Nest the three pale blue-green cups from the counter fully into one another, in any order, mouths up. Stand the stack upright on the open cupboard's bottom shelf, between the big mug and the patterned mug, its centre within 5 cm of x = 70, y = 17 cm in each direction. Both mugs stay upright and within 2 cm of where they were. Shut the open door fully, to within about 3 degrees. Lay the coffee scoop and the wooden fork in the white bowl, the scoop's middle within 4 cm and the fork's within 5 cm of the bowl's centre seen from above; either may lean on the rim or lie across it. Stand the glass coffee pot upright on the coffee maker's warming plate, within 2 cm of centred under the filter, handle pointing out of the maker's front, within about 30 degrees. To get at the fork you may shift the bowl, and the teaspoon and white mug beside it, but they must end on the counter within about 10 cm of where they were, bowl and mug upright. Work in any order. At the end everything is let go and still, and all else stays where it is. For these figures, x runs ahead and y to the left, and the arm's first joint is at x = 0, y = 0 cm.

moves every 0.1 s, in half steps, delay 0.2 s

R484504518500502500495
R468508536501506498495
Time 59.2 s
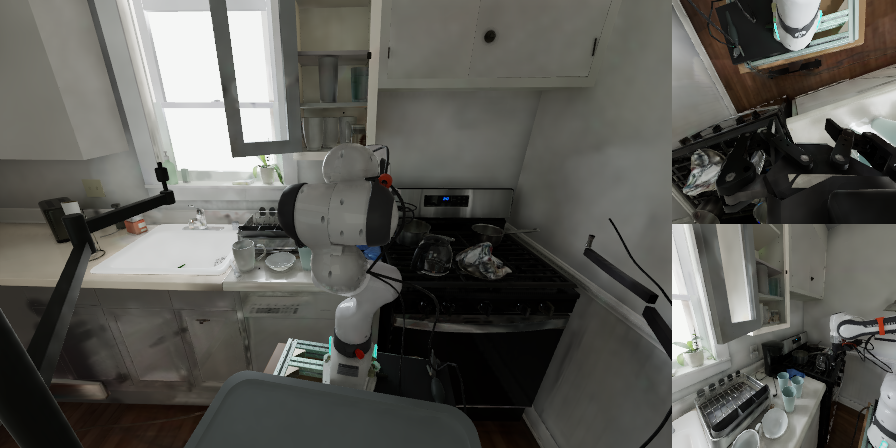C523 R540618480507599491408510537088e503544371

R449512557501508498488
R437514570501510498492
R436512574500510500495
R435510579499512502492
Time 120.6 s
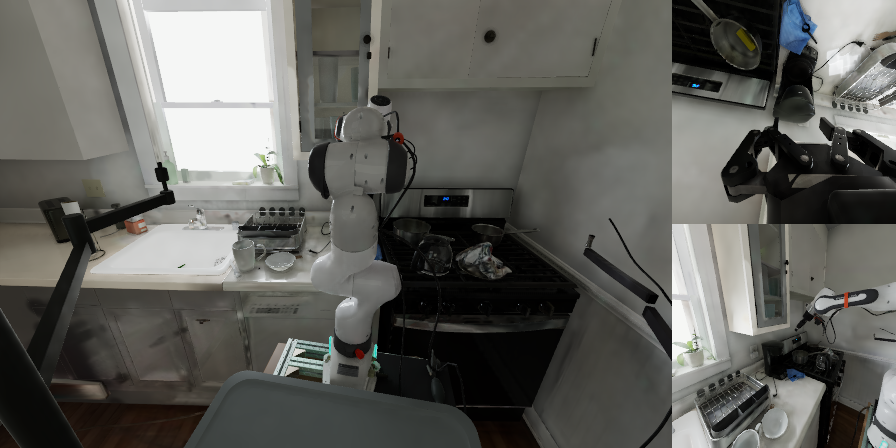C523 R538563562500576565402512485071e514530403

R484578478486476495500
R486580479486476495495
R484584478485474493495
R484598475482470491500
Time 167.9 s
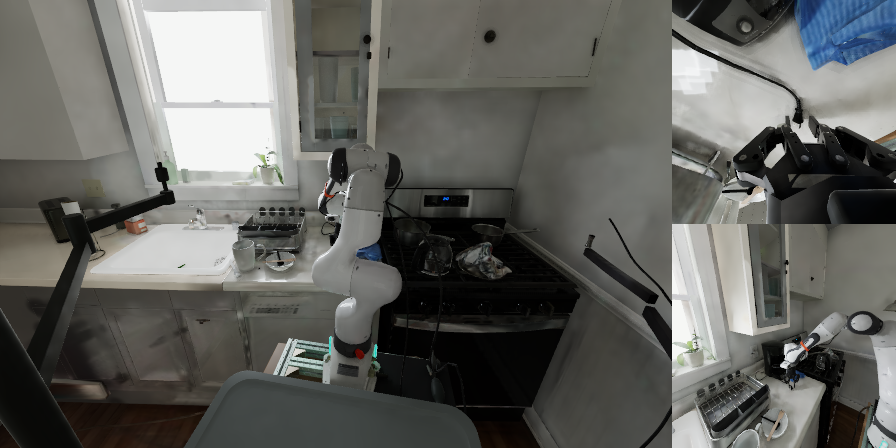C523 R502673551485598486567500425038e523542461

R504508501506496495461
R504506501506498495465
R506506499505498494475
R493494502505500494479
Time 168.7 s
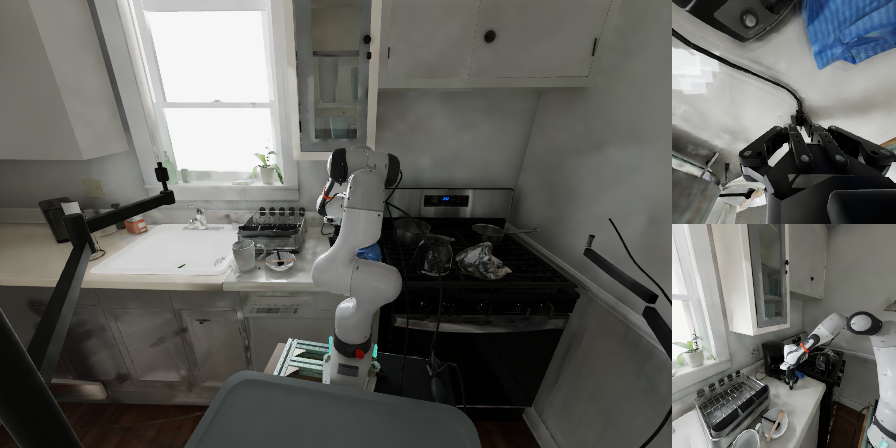C523 R501674552486598487568500426020e523542461

R410484532501544498490
R433486529500536500490
R433490535499538502490
R431496541498542503490
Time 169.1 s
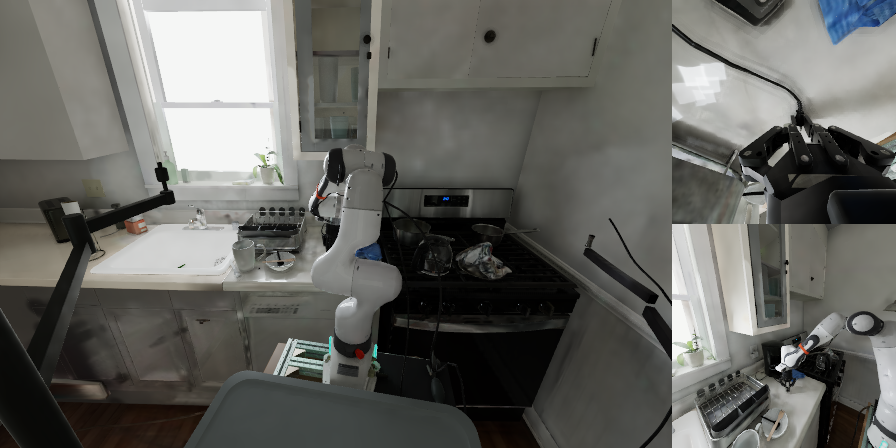C523 R490672554486599491556500417020e520542462

R427500550498546503490
R427504550499544504490
R436504547499538504490
R450504542498532503490
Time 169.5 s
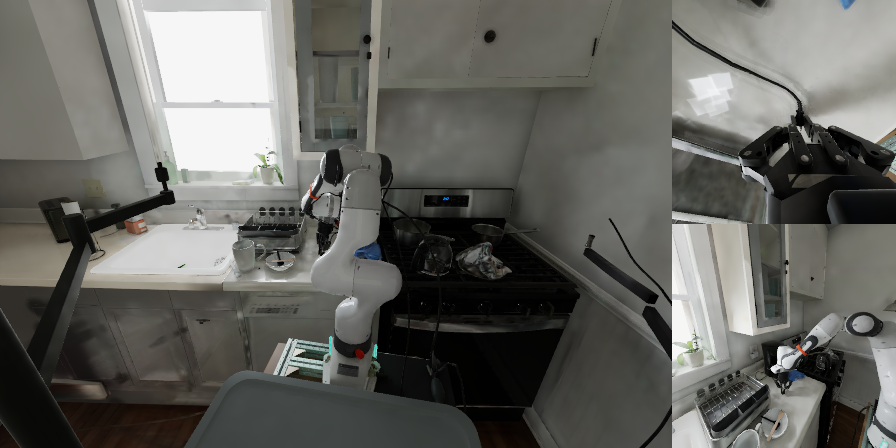C523 R480671557485599494540500408020e517543463

R463502539498528503490
R471502535499524502490
R476502532499520502490
R484500528499516502490
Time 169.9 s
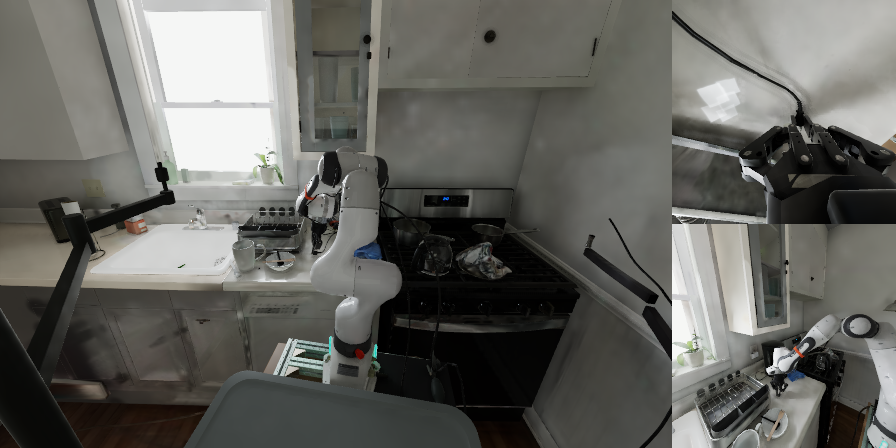C523 R472672561483598496527500404020e515545466

R487502528499512502490
R488504526499510502490
R487506528499508502490
R484506528498508499490
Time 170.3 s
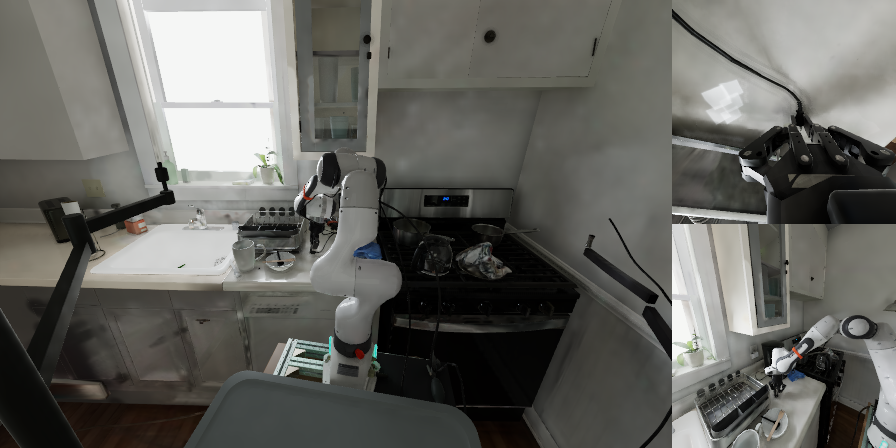C523 R470672563483598497522500403020e514546468

R488504526498508499490
R491504521498506499490
R498502519498506499490
R502502517
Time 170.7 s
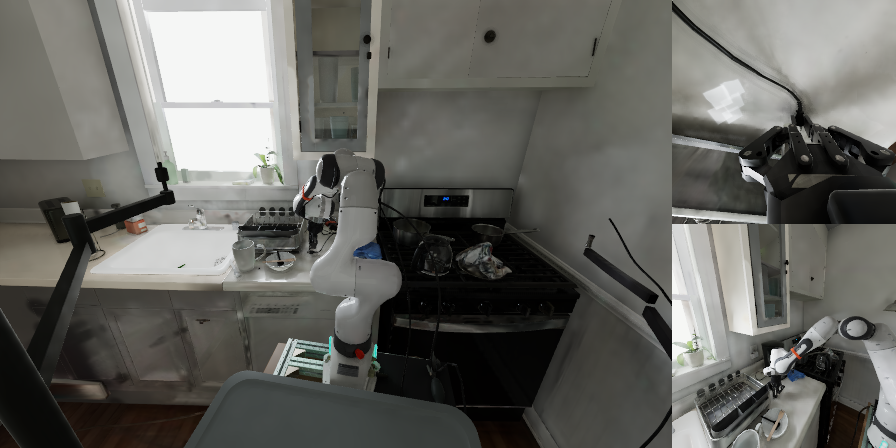C523 R467673565482598497521501402020e513548469

R503500515
R503500515
R502500511
R501500508
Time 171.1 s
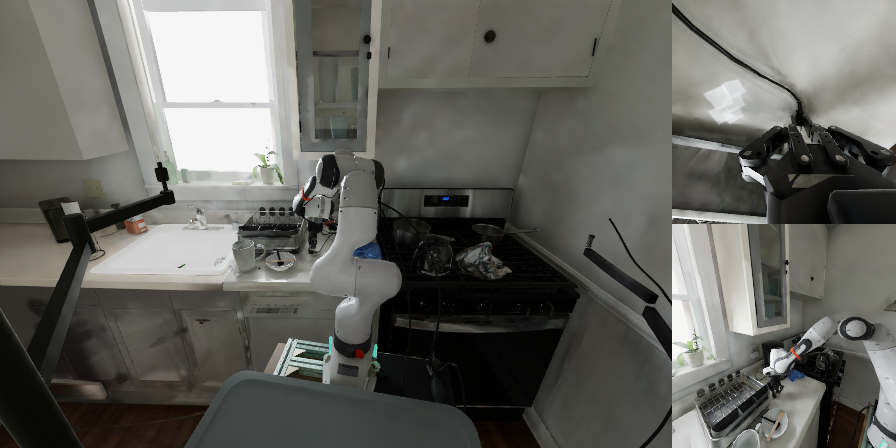C523 R467673565482598497520501402020e513548470

hold
hold
R502498497
R502498497
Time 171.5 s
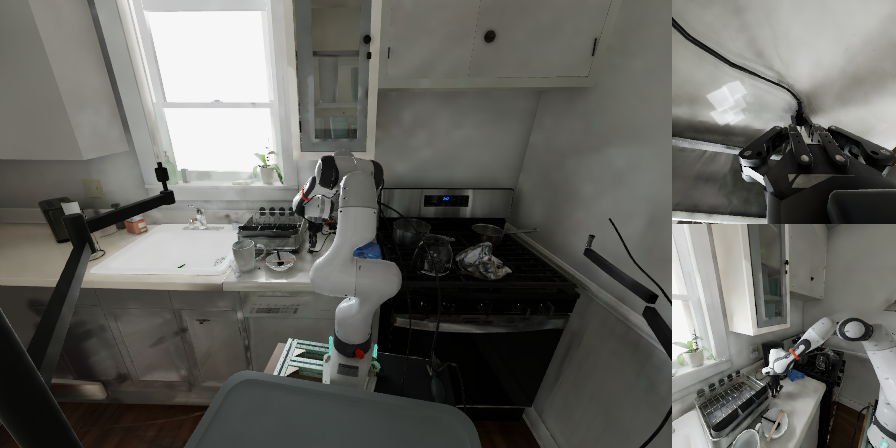C523 R467673567482598497518500402020e513549471

hold
hold
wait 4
R501498498500500500515
R501498498500500500515
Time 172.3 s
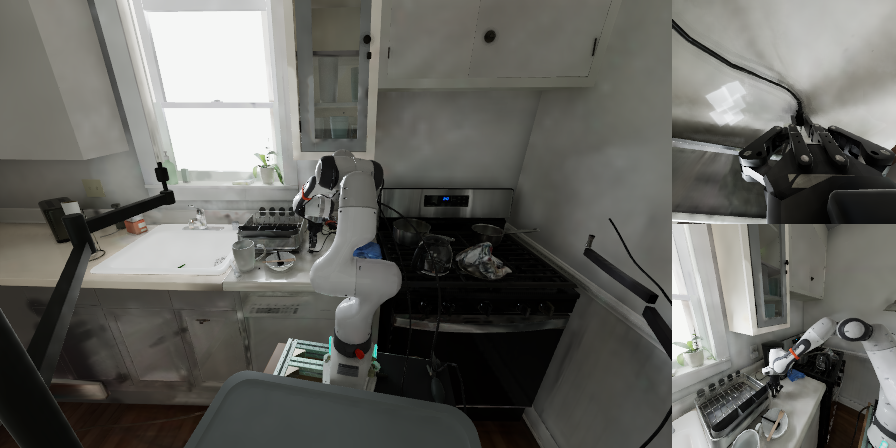C523 R468673567483598496518500402020e513549471

R501498498500500500515
R500498497500500500508
R502472497
R502446497
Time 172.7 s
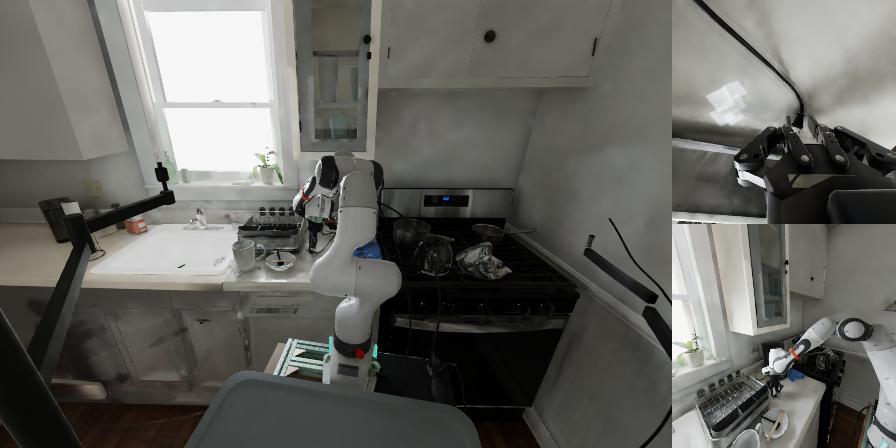C523 R468673567483598497518500402035e513549471

R512418491500506500500
R517398485500512503500
R530406467500528503500
R538422451501540506500
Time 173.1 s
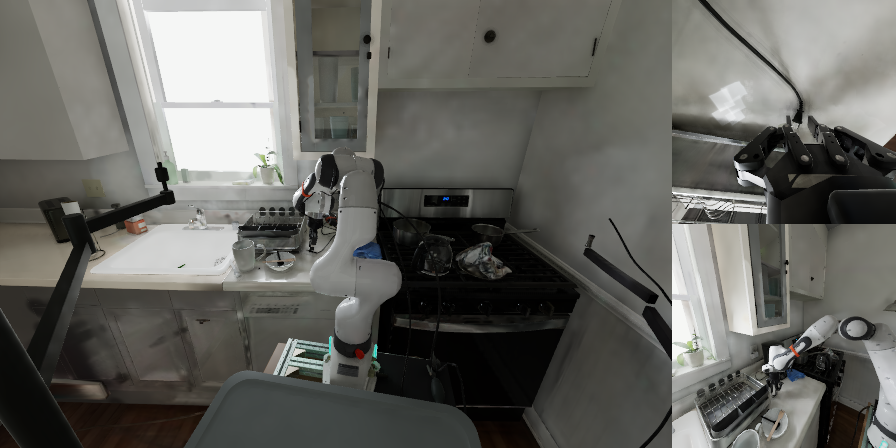C523 R469667568484599497518500402035e513547468

R545442434500550507500
R553454424500554507500
R555458424502556507500
R557458428505558506500
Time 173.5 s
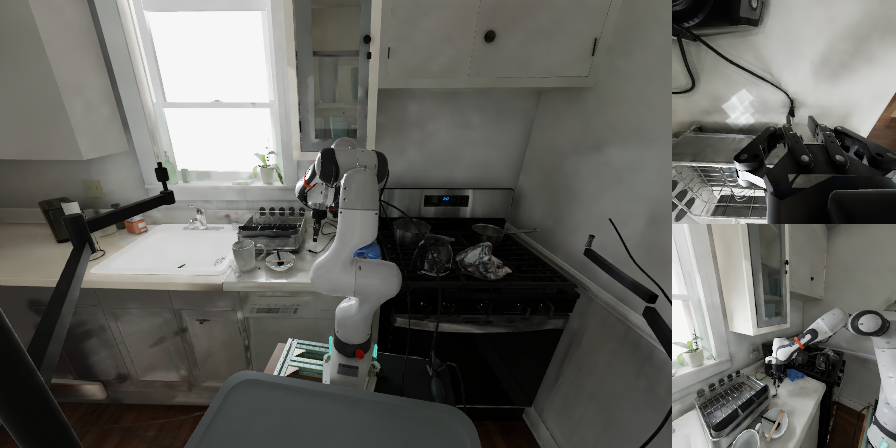C523 R476654563483598501496500400035e514539457

R556456430506558505500
R556456430506560505500
R555456431506560505500
R555456431506560505500
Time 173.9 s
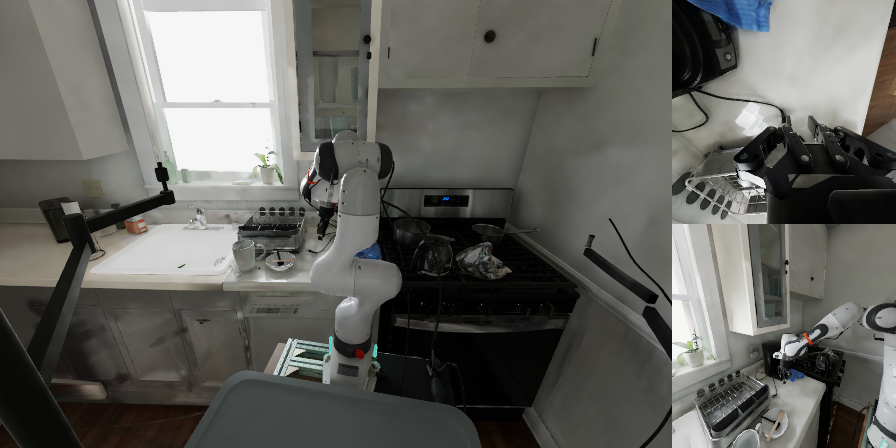C523 R484648556483598505471500404035e514534445

R555456434506558505500
R557456435508558506500
R556456437509558504500
R557458435509560504500
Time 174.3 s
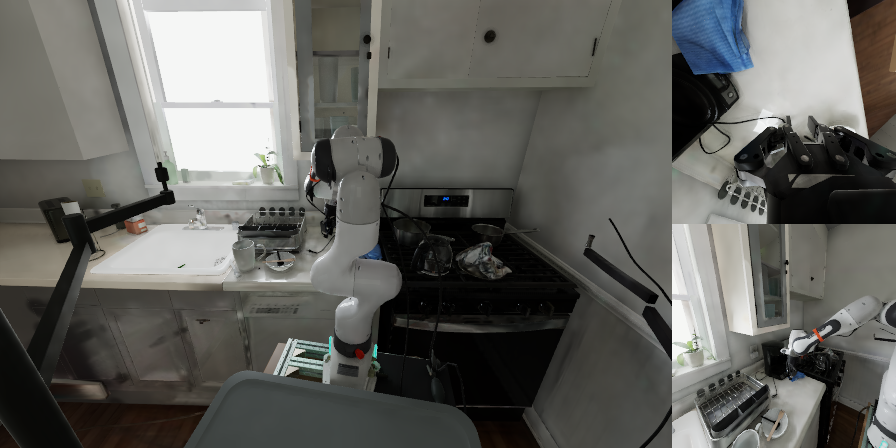C523 R492641548484598511445500416035e513530431

R556458437509560504500
R556458437509560504500
R557456438508558506500
R558456436506558505500
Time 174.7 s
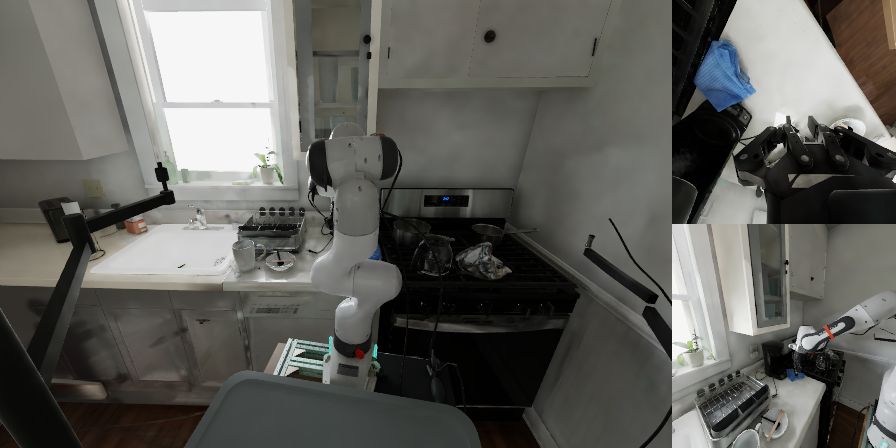C523 R501634541488598517423501436035e511529417

R562460434508556506500
R566462430507552508500
R554472438507542508500
R559480439508534509500
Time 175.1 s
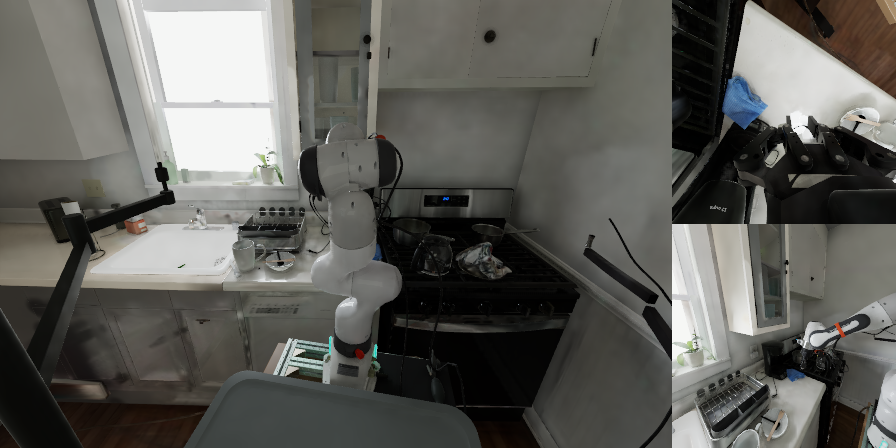C523 R512627533493597523407502463035e508530403

R563484440510530510500
R572488439512528511500
R556492450510520510500
R558494451514514511500
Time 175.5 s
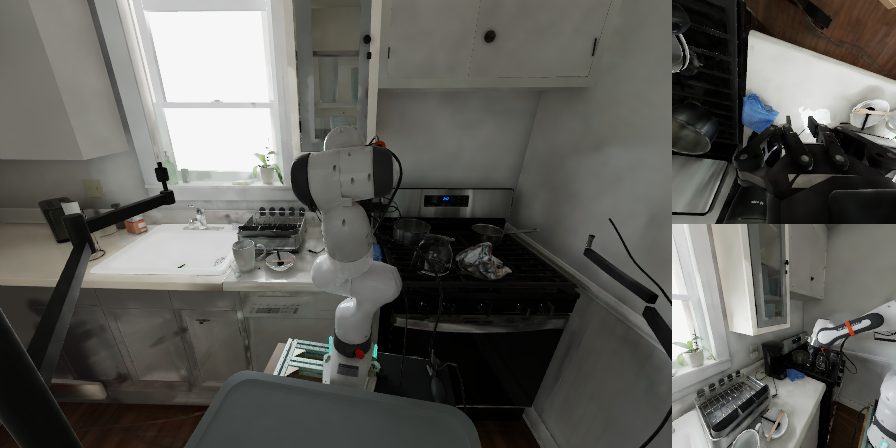C523 R521624526494596527403500477035e506533394

R561498453516510512500
R573500450518506513500
R560502460516504509500
R563504463518500509500
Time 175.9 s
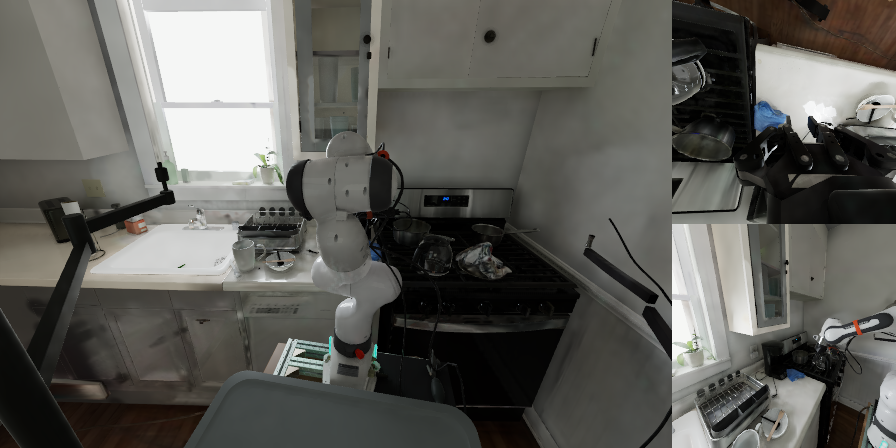C523 R532622519491594533401495486035e505536385

R567506465521496509500
R578508464524494511500
R562508472521496509500
R563510473524494508500
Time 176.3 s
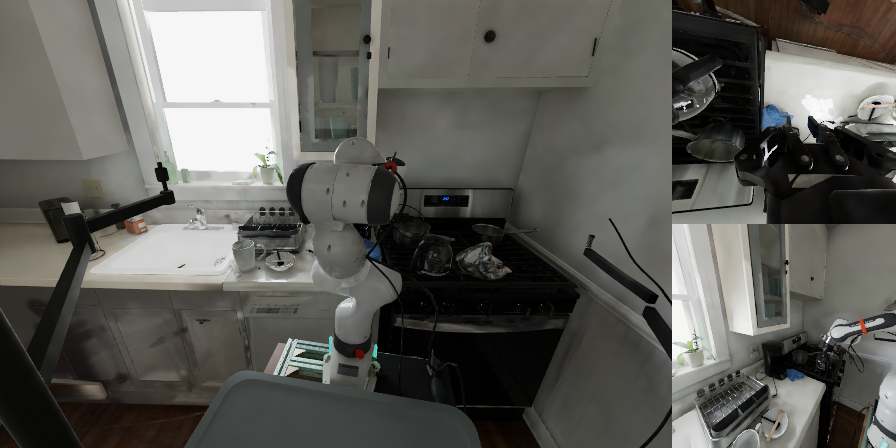C523 R541623514487592537401492486035e506538381

R566512472524490508500
R579514469528488509500
R564510476524492508500
R564512478524490508500
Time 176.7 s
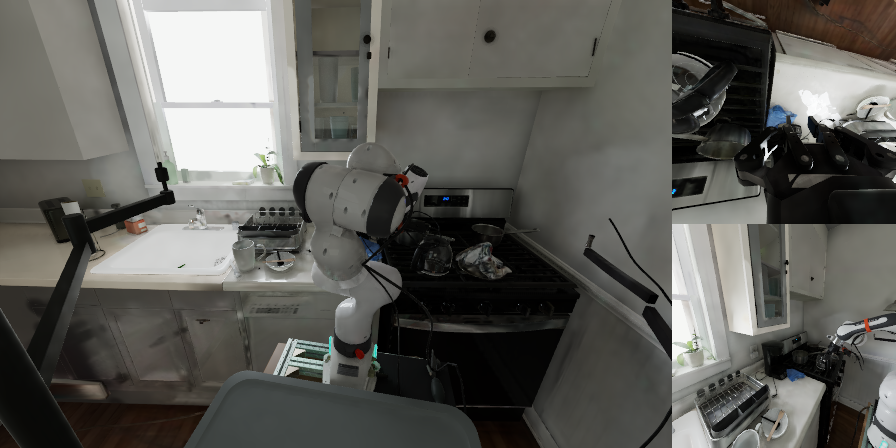C523 R552624509480587544402487482035e508539377

R566512480524488508500
R575514477526486509500
R562512484521488509500
R567508485520486510500e542484527
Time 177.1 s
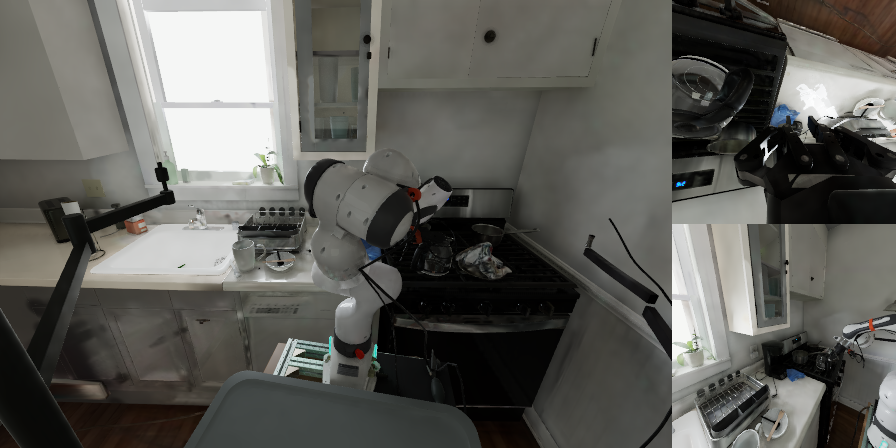C523 R563627503474581552404485476035e513540376

R572508487521484509500e551482536
R586508483523484510500
R574508489517488508500
R580510488517488508500
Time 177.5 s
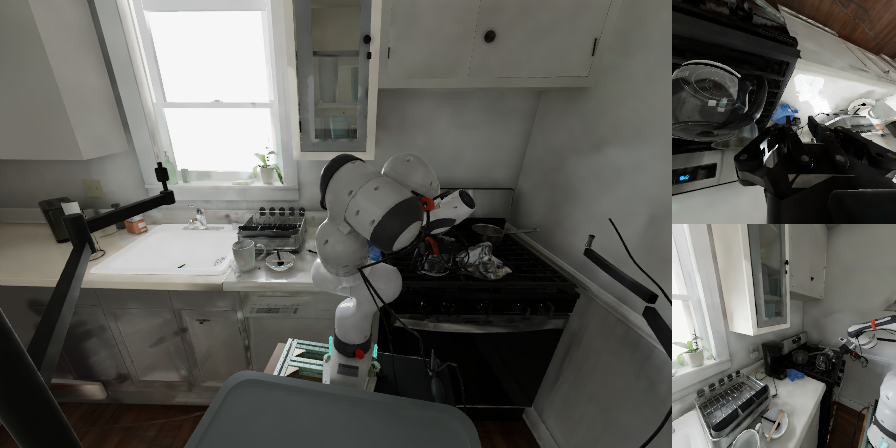C523 R573629498465573559407483467035e519539377

R582512487520486507500
R592514485524484508500
R580512488518488506500
R561528506518488506500
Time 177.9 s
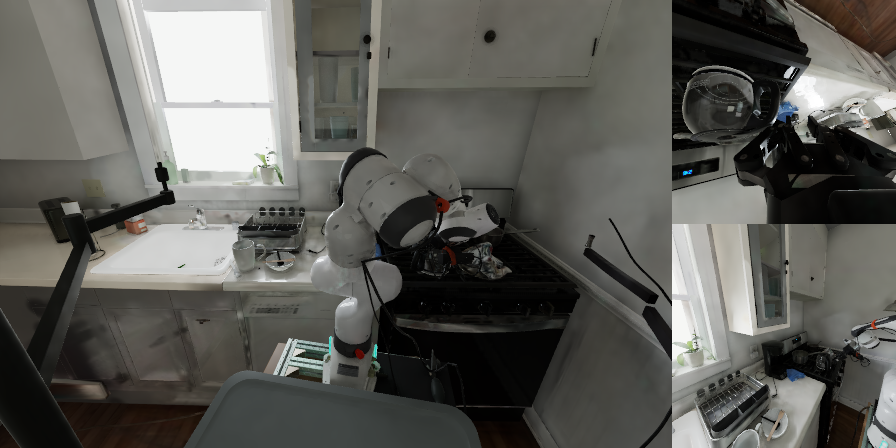C523 R582631494458567562410481461035e527538380

R541538521518488506500
R531546531518488506500
R528546529515490504500
R527532523510492500500
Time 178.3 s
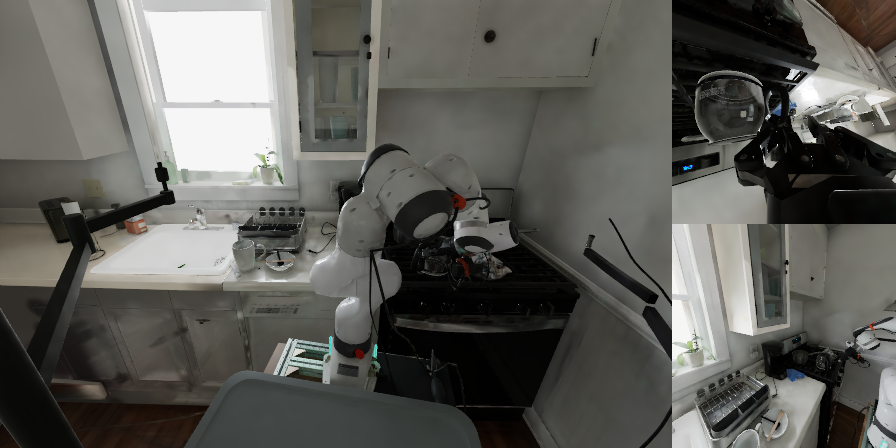C523 R588636493450557565414479453035e537537387

R524520521510494497500e541506531
R521510521510498497500e534510511
R517506521511500498500
R515504519513500500500
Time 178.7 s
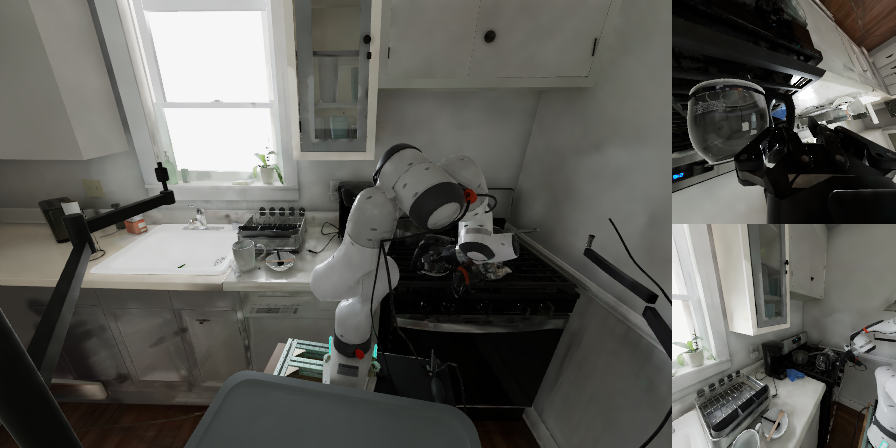C523 R589643496445554564417477448035e545537395

R516504522513500500500
R516502525513500500500
R516502525514502498500
R519498522514502498500
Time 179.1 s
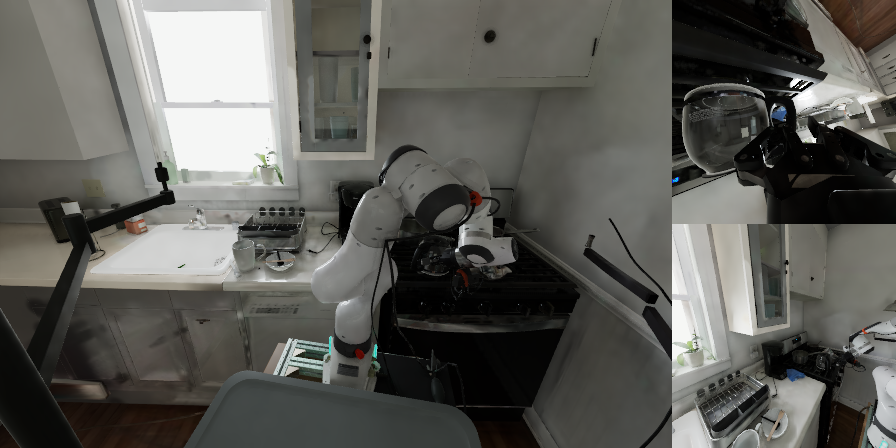C523 R588646496443552564419476447035e549538396

R521494519512504497500
R525492517511504496500
R525490517509504494500
R525492517509504494500
